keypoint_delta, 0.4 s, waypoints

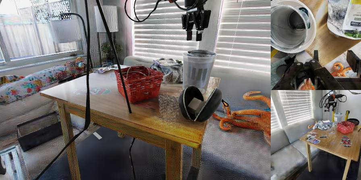R 231 65 666, 7 100 -3, -31 5 95, 55. Camera 248, -1 39 92, 100 2 0

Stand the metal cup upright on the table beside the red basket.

R503494408488506514478498501
